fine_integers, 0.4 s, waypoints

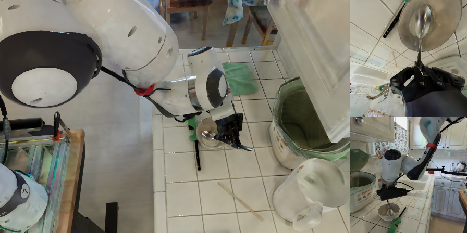R 660 128 96, 36 -39 -84, 73 69 -1, 14. Camera 416 -238 834, 6 56 -83, 99 -11 0
65955,12785,9577,10267,23974,-3091,1365

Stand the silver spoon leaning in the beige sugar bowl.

66839,13063,8745,10268,23790,-3029,0
